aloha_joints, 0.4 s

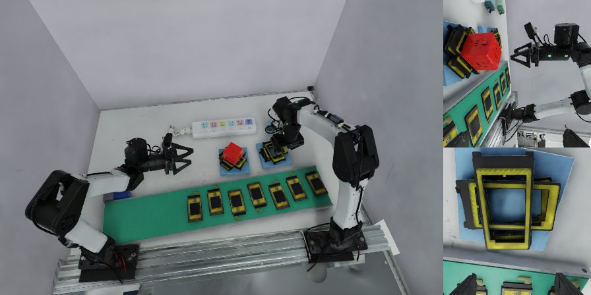R joints 20 113 90 -67 -1 4, 352 -270 105, 0 1 -100, 28 -96 -2, 68. L joints -27 92 37 39 48 -73, 297 107 184, 23 -95 -21, -3 -22 98, 83. Camera -180 -6 967, 55 -1 -84, -6 -100 -3
[-0.474, 1.614, 0.642, 0.672, 0.835, -1.267, 0.88, 0.352, 1.976, 1.575, -1.165, -0.009, 0.066, 0.72]

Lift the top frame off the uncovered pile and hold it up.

[-0.529, 1.749, 0.725, 0.935, 0.925, -1.481, 0.88, 0.356, 1.985, 1.587, -1.185, -0.001, 0.059, 0.71]
